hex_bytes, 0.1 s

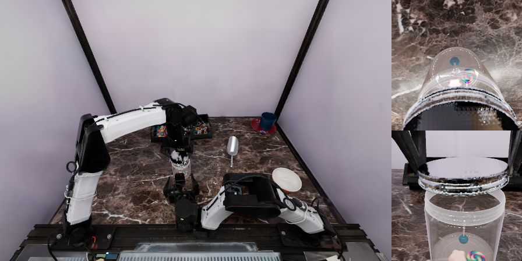R -67 587 374, -14 0 99, 99 -1 14, 93. L -74 518 445, 5 100 3, 99 -5 -9, 87. Camera 651, 0 64 76, 100 0 0

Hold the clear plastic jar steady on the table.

8008008008017FD80A000800800800800800800329
